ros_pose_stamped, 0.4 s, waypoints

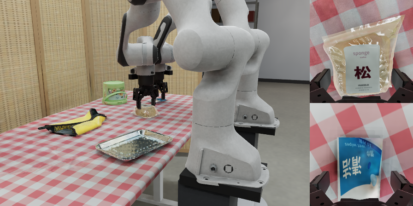R 510 -469 30, 0 0 -100, -92 39 0, 85. L 445 -204 46, -1 2 -100, -36 -93 -1, 85. Camera -181 968 385, 43 -87 -24, -90 -44 -1
right_pose: {position: {x: 0.5099, y: -0.4686, z: 0.0295}, orientation: {x: 0.553, y: -0.833, z: -0.002, w: 0.001}}
right_gripper: {position: 0.0847}
left_pose: {position: {x: 0.4445, y: -0.2040, z: 0.0456}, orientation: {x: -0.983, y: 0.182, z: 0.009, w: 0.009}}
left_gripper: {position: 0.0850}

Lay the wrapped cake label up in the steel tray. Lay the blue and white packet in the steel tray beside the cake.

right_pose: {position: {x: 0.5117, y: -0.4677, z: 0.0175}, orientation: {x: 0.548, y: -0.837, z: 0.001, w: 0.002}}
right_gripper: {position: 0.0848}
left_pose: {position: {x: 0.4481, y: -0.2111, z: 0.0336}, orientation: {x: -0.984, y: 0.177, z: 0.000, w: -0.001}}
left_gripper: {position: 0.0848}
